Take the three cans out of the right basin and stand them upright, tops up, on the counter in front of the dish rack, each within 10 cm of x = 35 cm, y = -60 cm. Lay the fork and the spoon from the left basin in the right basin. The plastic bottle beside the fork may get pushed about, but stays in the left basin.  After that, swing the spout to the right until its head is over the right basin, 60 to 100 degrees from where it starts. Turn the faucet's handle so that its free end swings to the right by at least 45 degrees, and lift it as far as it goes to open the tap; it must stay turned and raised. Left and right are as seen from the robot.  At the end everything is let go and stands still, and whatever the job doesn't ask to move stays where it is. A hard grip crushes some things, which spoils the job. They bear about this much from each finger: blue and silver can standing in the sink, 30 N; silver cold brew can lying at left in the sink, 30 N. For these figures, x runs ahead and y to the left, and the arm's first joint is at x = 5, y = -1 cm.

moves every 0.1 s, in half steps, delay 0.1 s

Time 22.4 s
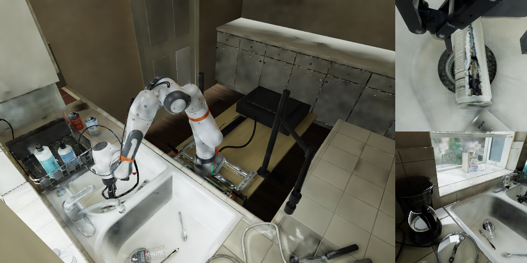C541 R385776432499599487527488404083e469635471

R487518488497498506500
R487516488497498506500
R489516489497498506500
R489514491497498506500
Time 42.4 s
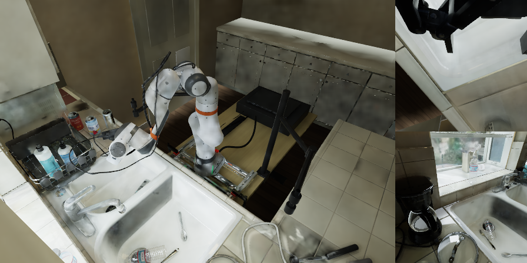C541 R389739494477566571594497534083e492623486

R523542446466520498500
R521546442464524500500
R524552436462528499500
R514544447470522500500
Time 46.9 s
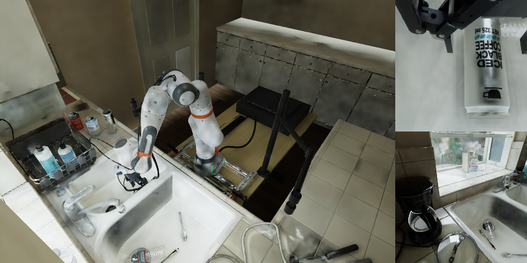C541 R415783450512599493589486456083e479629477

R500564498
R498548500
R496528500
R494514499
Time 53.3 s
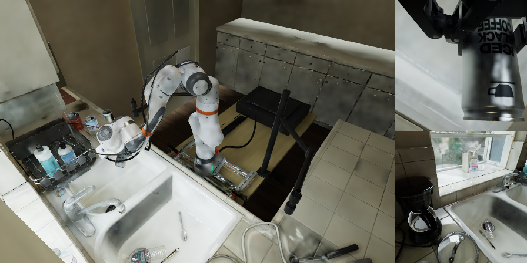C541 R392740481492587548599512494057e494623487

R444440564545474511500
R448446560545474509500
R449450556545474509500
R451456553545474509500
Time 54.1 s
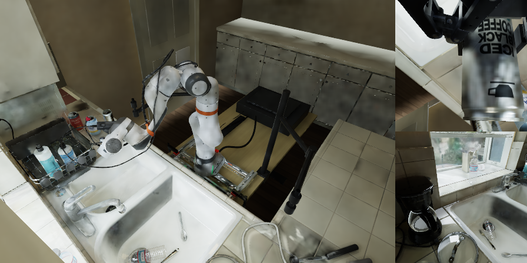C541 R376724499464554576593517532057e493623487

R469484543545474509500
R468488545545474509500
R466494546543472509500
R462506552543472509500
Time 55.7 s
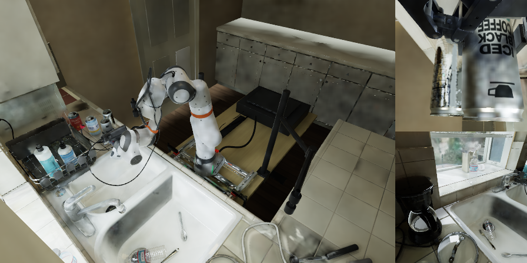C541 R361728517434508575575499566057e477629482

R484514514
R487510510
R489506509
R491504507
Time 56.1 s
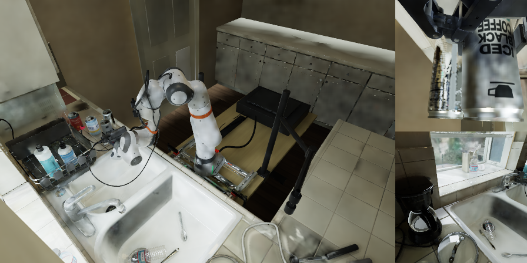C541 R360730518434506575575498566057e475630481

R493504507
R493504507
R495504507
R495504505
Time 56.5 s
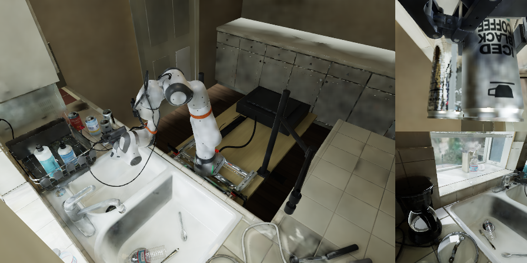C541 R360730519434506575575498566057e474630481

R498504504
hold
hold
hold
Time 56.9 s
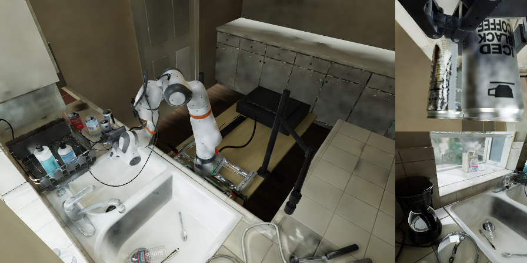C541 R359730519434505575575498566057e473631481

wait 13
R502502498498498500526
R502502498498498500526
R502502498498498500524
R498492500500500502514
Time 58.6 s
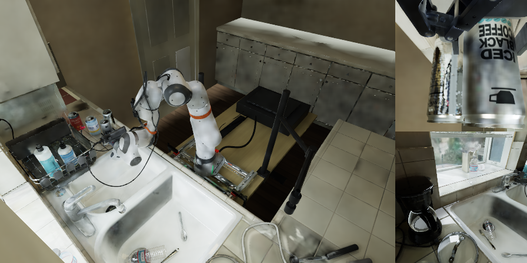C541 R360731519434506575575498566074e473631481

R496488500
R496486500
R496486500
R496486500
R496488500
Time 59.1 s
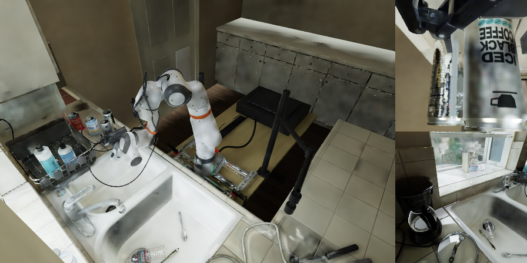C541 R360732519434506575575499566083e473631481

R498490500
R500494500
hold
R522494481
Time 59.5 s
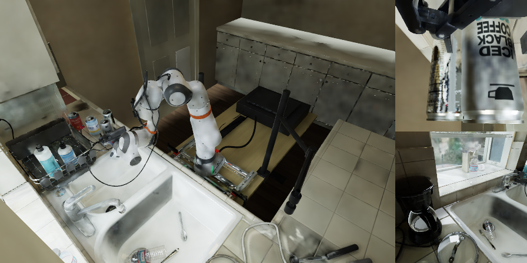C541 R359730519434505575575500566083e474630481

R541490459500500496500
R562484437
R566484439
R578486437497506496500
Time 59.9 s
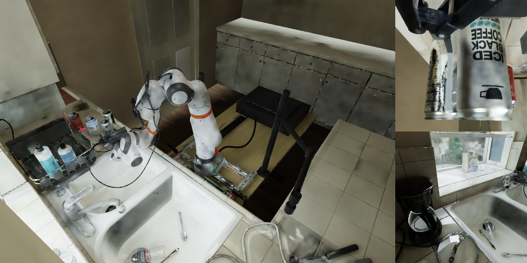C541 R361729514433506574574500567083e476629481

R586490440493508493500
R592492436491508491500
R579492449495508491500
R583494449493508491493
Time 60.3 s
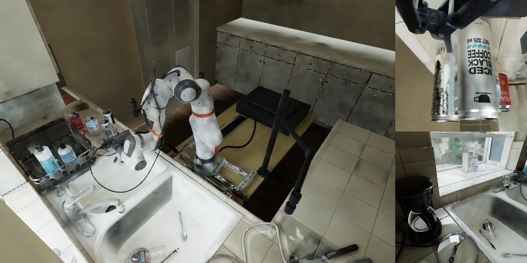C541 R370729505434511574575501567083e482627481

R587498450491508489493
R593502443488510486494
R580500451491508489500
R581500449489508489500
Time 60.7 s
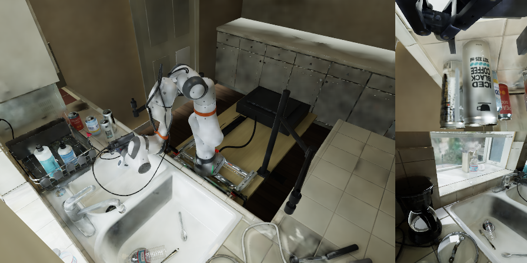C541 R379729496436518575576502565076e489624482

R585502450490508487500
R591504442488508486500
R578502451489506489500
R581502449489506489493
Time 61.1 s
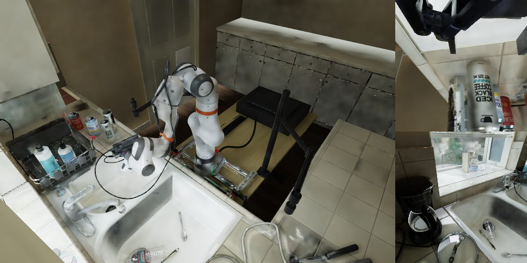C541 R388730488439526575578503563076e495623483

R585504450488508486493
R591506444488508486494
R578504453489506489500
R580504451491506489500
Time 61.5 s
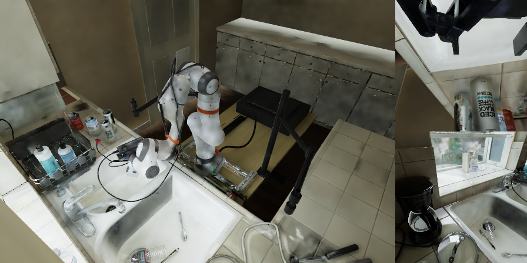C541 R398731480442534574579504561069e500622485

R584504452490508487500
R591506444490508487500
R578504453491506489500
R578504451491506489493
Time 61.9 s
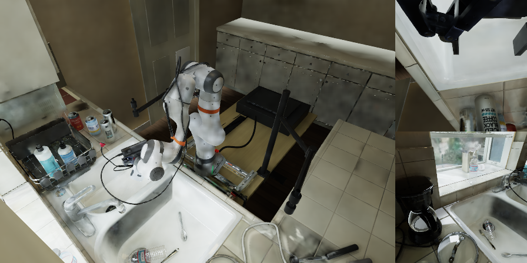C541 R407732471445542572581505559069e504622486

R582506451491508489493
R589508444490508487494
R576504453493508489500
R577504449491508489500
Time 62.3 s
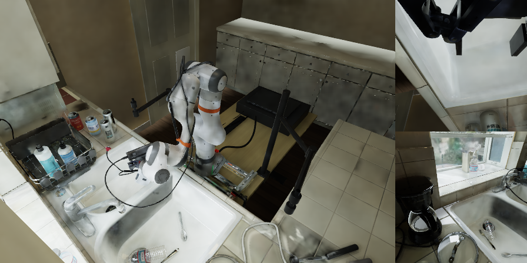C541 R415734465448548571582505557062e506621487

R577504445491508489500
R584506438489510489500
R573502446491508491500
R575504445491508491493
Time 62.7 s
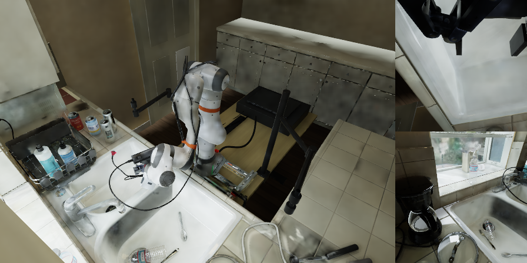C541 R425735456451554568583505555062e508621487

R577506443489510493493
R586508436489510493494
R575506447491510493500
R577512445491510491500
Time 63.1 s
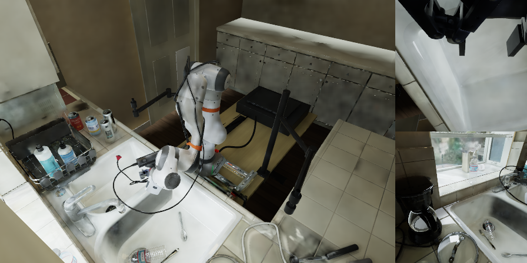C541 R434736448454560566584506553055e509621486

R577518443491512491500
R584522436489512489500
R573522444491510491500
R573532442491512489494
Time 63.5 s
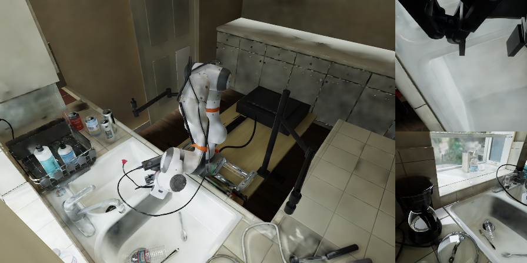C541 R443738440458566562586507551055e510621486

R576542441490514487494
R581552433488514484495
R570550440488512486500
R568558440488512484500
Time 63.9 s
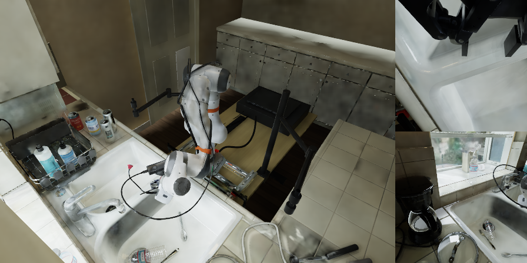C541 R450741434462570560588506548049e509622483

R568568440486512484500
R572576436482514482500
R563566445486512484500
R561572447486514482500
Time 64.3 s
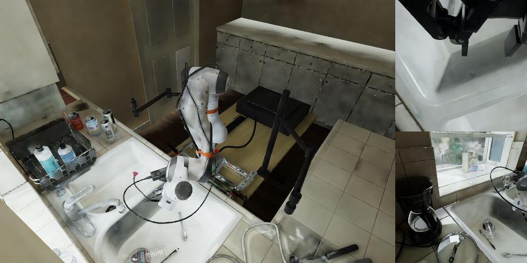C541 R458749426469577555590505544049e506622479

R561578447484514482500
R563588445482516480500
R556578454486514482500
R553582458488514480496
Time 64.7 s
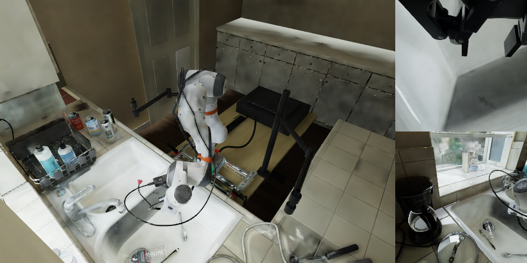C541 R463758419476584550592502540049e503623474

R549588460486514480500
R550598456485516478500
R542584465488516480500
R540590471488516480500
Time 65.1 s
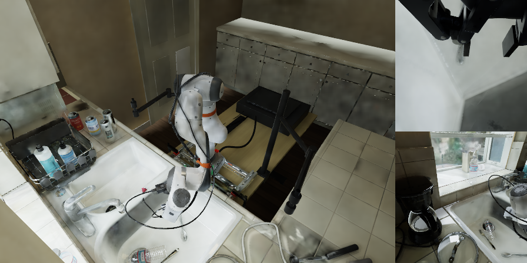C541 R468769414484589544593498537045e499625468

R536594470486516480500
R536600468485516478500
R533588476488516480500
R530584481490514483500
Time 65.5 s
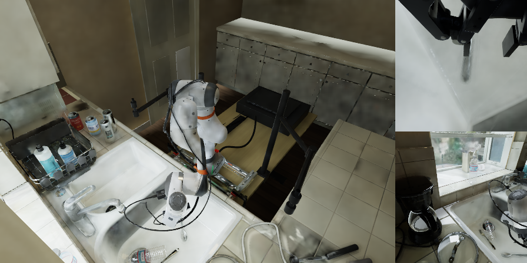C541 R471778410492592538594495533045e495628462

R528574483492512483500
R526566483492512485500
R524558487494510485500
R522550488493510487500
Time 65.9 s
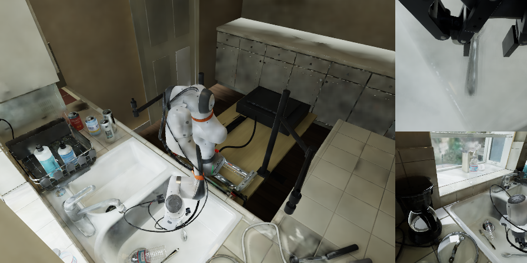C541 R473788408499594533595491530045e490632456

R520544488495508487500
R517538490497506490500
R517536490497506490500
R517534490497506490500
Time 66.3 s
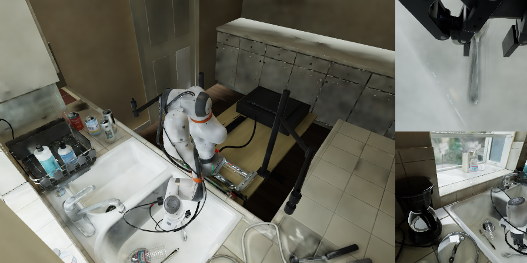C541 R474793407503595530596489527045e487634454

R517536492497506490500
R515532494497504490500
R515526496499504492500
R515520496501504492500
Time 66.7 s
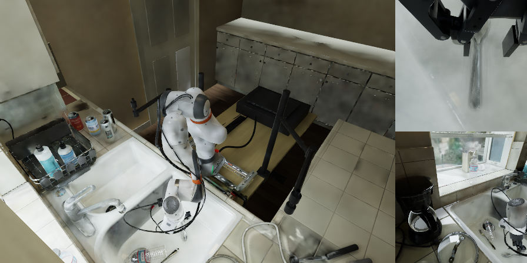C541 R475796406504596528596488527045e485636452

R513516495501504494500
R513514495501504494500
R514514498501504494500
R512514497501502494500
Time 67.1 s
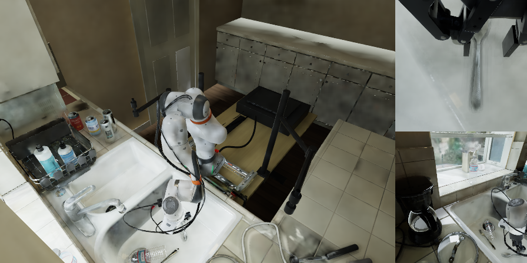C541 R475797406506596528596487526045e485636451

R510512497
R506506497
R502502498
hold
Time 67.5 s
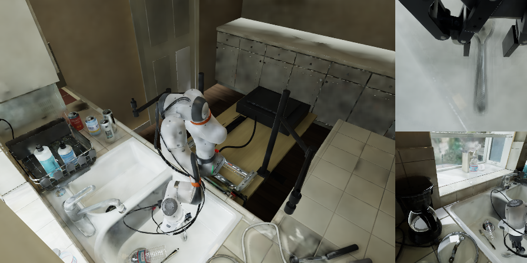C541 R476799406508596528596484525045e484638450

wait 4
R500496502
R500496502
R498496502
R498496502
R498496502
R500496502
hold
hold
hold
R502498504
R502500504
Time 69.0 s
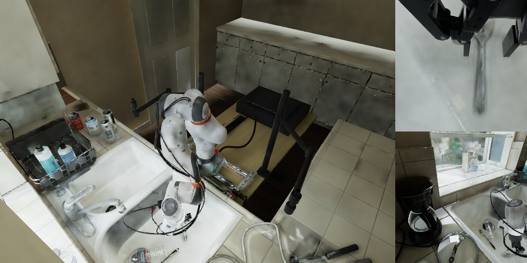C541 R476798405508596528596485525045e484638450

R502500504
R501506506502502500495
R501512506500502500495
R501514506
R502520504
R502524500
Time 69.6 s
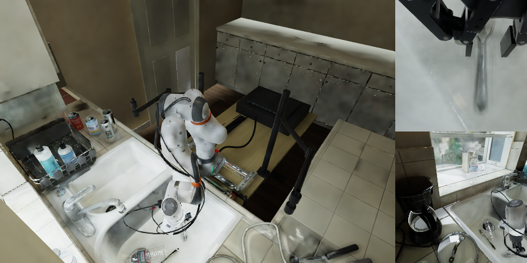C541 R476799406508596529596484525040e484638450

R502526498500504500500
R502530498500504500492
R502534498500504500492
R502534496500504500494
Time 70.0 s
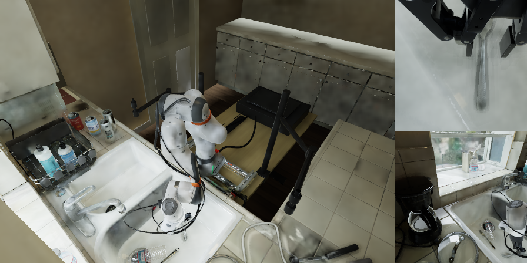C541 R476800407508595529596484524035e484638449

R501534494
R501536494
R499532492
R499534490
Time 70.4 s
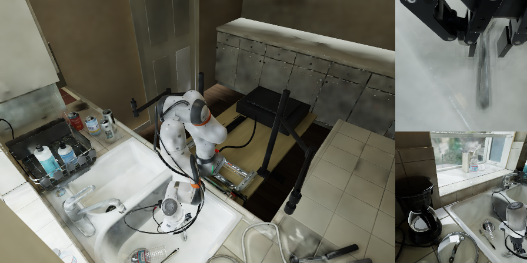C541 R477802408509595529596484523032e483639448

R497536490
R497532488
R495532487
R495530487
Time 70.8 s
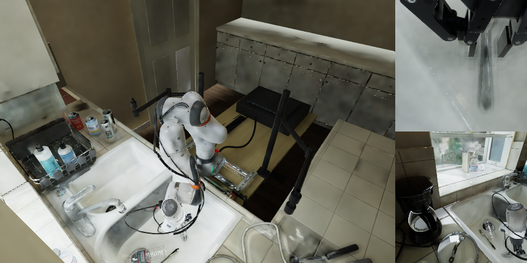C541 R477804409510595529596483523032e482640447

R494530485
R493528487
R494528485
R493528487
